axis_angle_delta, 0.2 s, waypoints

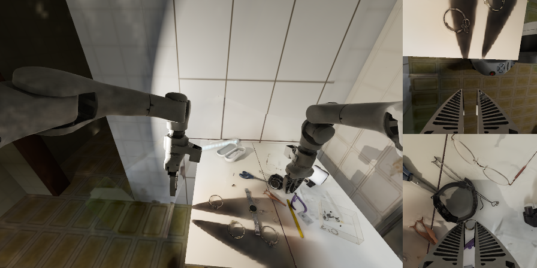R 548 -389 17, 0 0 -100, 14 -99 0, 21. L 481 135 98, -22 10 -97, -97 2 23, 29. Base. Camera 47 26 648, 84 0 -54, 0 -100 1

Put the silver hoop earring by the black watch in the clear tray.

right position: 0.0 0.3 0.3; rotation: 0.31 0.88 0.37 0.4; gripper: 1.9
left position: 0.0 0.0 0.0; rotation: 0.46 0.70 0.55 0.8; gripper: 2.9
base: 0.0 0.0 0.0
